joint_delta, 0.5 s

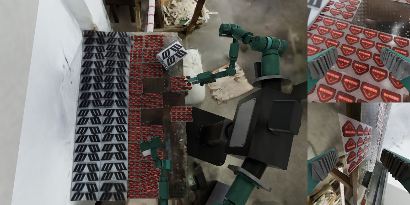R joints -80 48 -2 -114 -53 72 12, 296 -304 34, 78 34 -53, 48 21 85, 80. L joints 49 56 -15 -89 -31 40 -31, 471 209 31, 40 -46 -79, -77 -64 -1, 80. Camera 408 244 1471, 8 -20 -98, -94 -34 0

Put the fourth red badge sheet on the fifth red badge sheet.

R533510497533523471511460
